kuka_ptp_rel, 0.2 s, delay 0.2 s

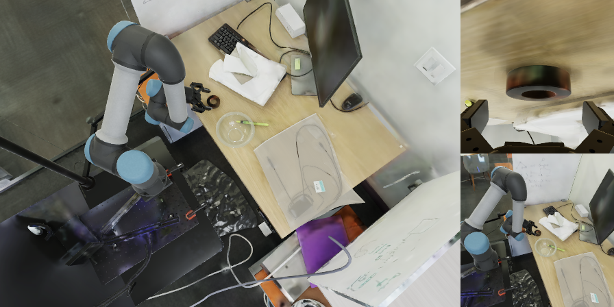R joints -154 -37 136 -228 -134 -139, 439 170 40, 71 -43 -56, 52 85 1, 85. Camera 104 -432 1309, 19 24 -95, 79 -61 0

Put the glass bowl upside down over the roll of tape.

PTP_REL {A1 -0.05, A2 -0.79, A3 -0.51, A4 4.29, A5 -3.26, A6 10.07}
GRIP(56.0)
